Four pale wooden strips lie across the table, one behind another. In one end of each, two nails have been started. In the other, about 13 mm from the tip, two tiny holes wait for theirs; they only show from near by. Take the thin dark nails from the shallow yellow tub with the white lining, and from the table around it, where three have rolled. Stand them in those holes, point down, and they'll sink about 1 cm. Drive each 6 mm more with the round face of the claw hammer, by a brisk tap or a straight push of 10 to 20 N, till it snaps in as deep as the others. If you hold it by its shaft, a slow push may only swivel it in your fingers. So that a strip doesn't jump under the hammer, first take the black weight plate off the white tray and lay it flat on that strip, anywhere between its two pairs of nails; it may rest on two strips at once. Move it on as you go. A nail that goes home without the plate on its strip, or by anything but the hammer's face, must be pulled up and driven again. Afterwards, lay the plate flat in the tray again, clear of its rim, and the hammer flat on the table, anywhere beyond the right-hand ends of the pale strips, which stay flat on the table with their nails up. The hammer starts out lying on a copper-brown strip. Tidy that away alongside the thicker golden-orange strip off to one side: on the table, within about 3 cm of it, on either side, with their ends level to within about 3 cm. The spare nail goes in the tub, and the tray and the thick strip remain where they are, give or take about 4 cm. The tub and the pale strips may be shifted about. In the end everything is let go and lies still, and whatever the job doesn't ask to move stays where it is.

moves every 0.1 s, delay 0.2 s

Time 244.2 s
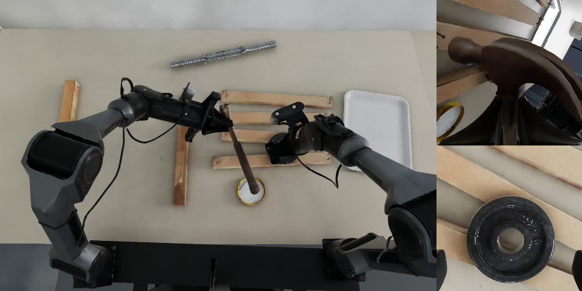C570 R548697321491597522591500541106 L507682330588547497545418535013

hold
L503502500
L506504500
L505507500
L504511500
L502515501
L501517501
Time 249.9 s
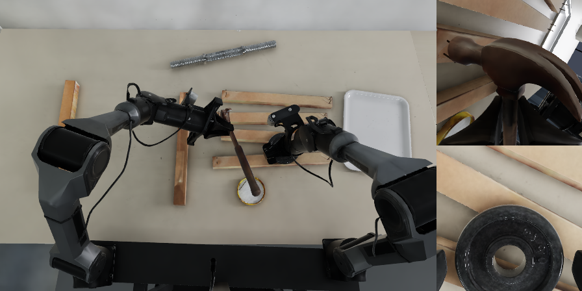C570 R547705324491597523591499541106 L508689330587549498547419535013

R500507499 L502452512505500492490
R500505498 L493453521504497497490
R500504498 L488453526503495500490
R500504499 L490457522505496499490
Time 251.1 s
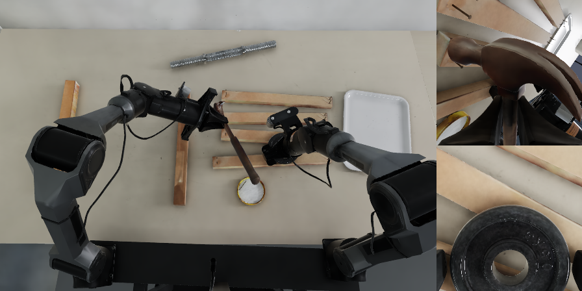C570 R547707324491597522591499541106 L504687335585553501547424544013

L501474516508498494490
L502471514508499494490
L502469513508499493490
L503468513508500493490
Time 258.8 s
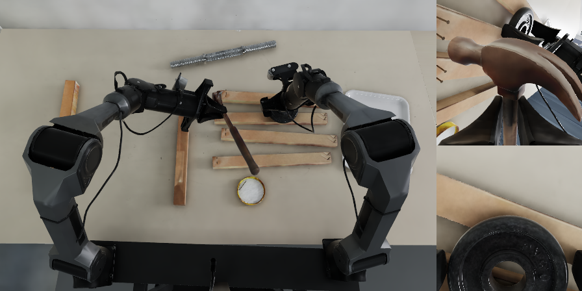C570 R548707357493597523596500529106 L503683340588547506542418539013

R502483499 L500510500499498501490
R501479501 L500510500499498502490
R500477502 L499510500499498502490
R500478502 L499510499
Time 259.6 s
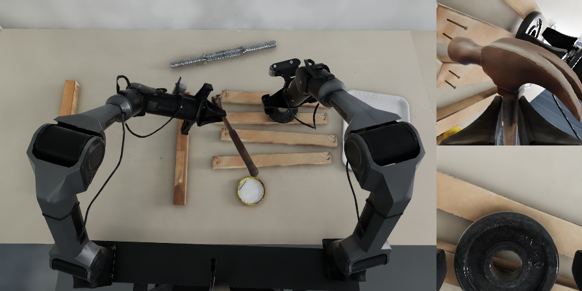C570 R549702357493597522596500529106 L503687339587548506542419540013

R500485501 L499511499498499502490
R501487501 L499511499498499502490
R501489501 L499511499498499502490
R500489501 L499510499498499502490
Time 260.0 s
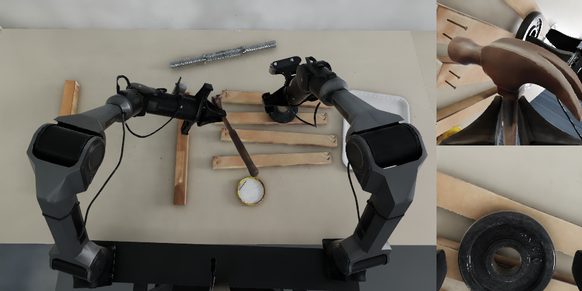C570 R549701357493597522596500529106 L503687339587548506542419540013

R500489501 L499509499
R500489501 L499509499
R500491501 L499509499
R500495500 L499508499
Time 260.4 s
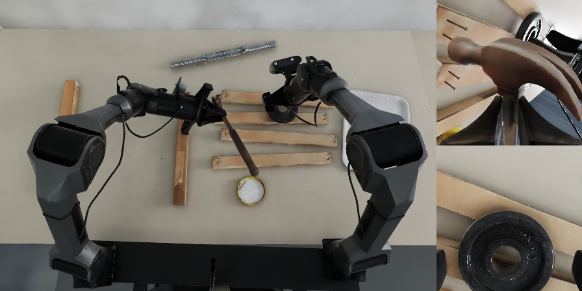C570 R549699357494597522596500529106 L503687340587548506542418540013

R500498500 L499508499
L499507499
L498507499
L498506499
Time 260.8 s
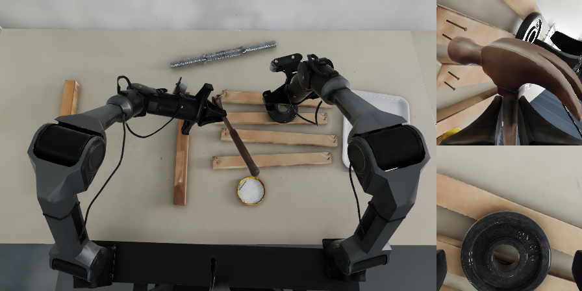C570 R549698357494597523596500529106 L503687340587548507542418540013

L496514497498499504490
L494521496496499505490
L492525495495499506490
L493524494495499506490
L492528493495499507490
L491530493494499507490
L490532492494498508490
L489535492493498509490
L488537491493498509490
L487538491493498510490
L487539491492498510490
L487539491492498510490
L487538491492498509490
L487538491492498509490
L487538491493498510490
L486538491493498510490
L487538491492498509490
L487538491492498509490
L486538491493498509490
L492522495495499505490
L497507498498499501490
L501493501500500498490
L505480501502501494490
L507466504505501491490
L511451505508503488490
L507460502505502492490
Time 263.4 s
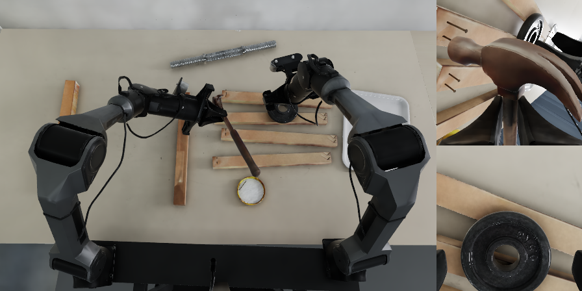C570 R549698357494597523596500529106 L504687340587548508542418540013

L504468500503502496490
L502473499501501499490
L501475500502501500490
L501475501503501499490
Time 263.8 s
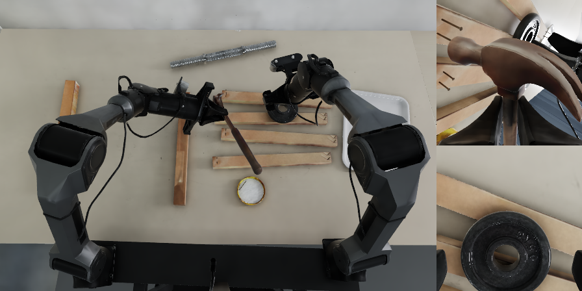C570 R549698357494597523596500529106 L504686340587548507541420543013

L502478502504502497490
L502481502505502496490
L502483502505502496490
L502486502505502496490
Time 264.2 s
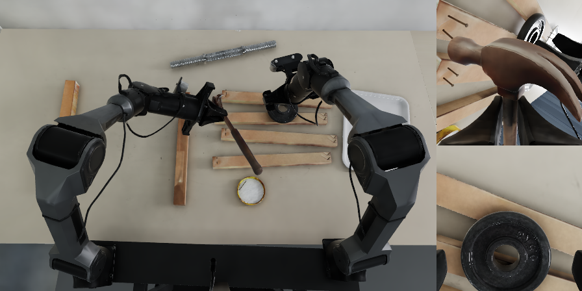C570 R549698357494597523596500529106 L504686339586550507543421544013

L502486502504502496490
L502485502503501496490
L502484502503501496490
L502484502503501496490
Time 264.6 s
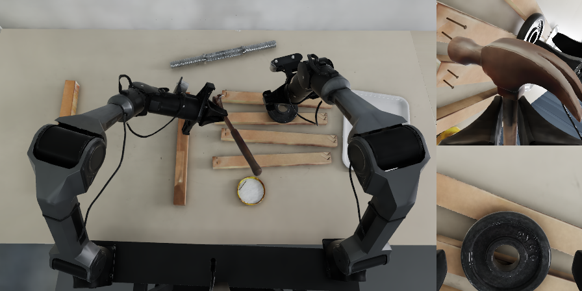C570 R549698357494597523596500529106 L504687339586550507543420542013

L502484502503501496490
L502484502503501497490
L502485501502501497490
L502486501502501497490
L502486501502501497490
L502488501502501497490
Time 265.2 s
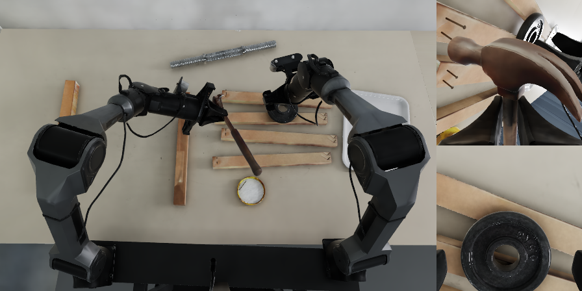C570 R549698357494597523596500529106 L504686339587550506543420541013

L502489501502500498490
L501491502
L500494503
L500498502
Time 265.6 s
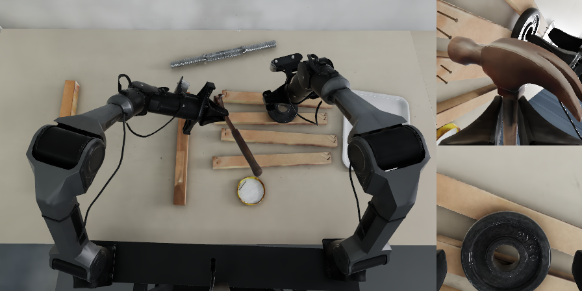C570 R549698357494597523596500529106 L505684339588548506542419540013

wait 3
L500502500
L500503500
L500506500
L499510500
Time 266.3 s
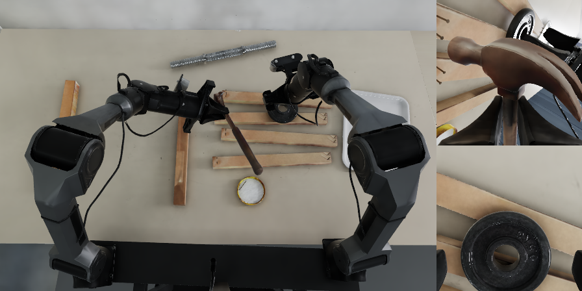C570 R549698357494597523596500529106 L505683340588547507541418540013

L498514499
L497516498498500502490
L497517497497500503490
L497518496497500503490
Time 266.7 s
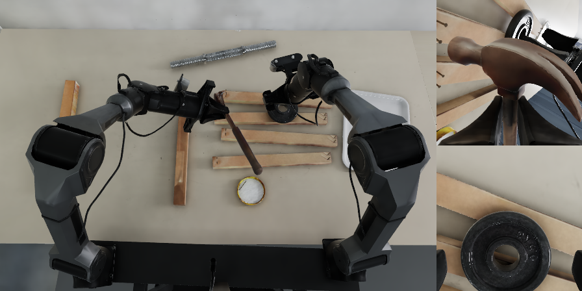C570 R549698357494597523596500529106 L505684340588547507541417538013

L496518496497500504490
L496518496497500504490
L496516496497500503490
L497514496498500503490
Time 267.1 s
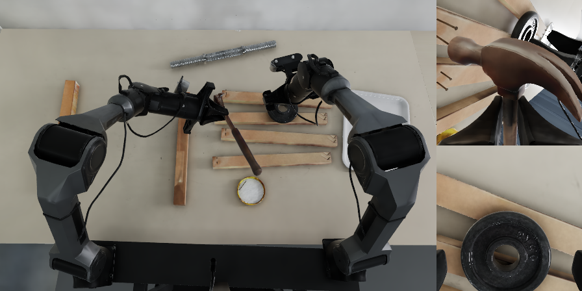C570 R549698357494597523596500529106 L504686340588548507542418540013

L497512496498500503490
L497512496498500503490
L497512496498500503490
L497512496498500503490
